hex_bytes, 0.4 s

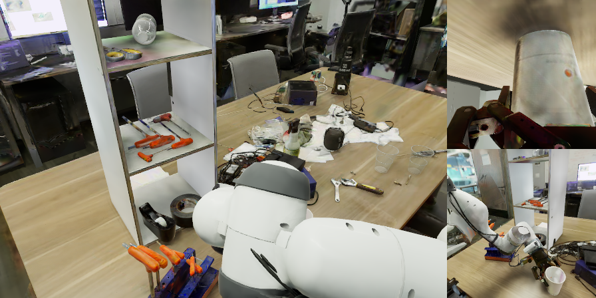R 249 778 748, 80 57 18, -22 0 98, 78. Camera 836, 0 53 85, 100 0 0

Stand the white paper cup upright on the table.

80B8007FD800800800038
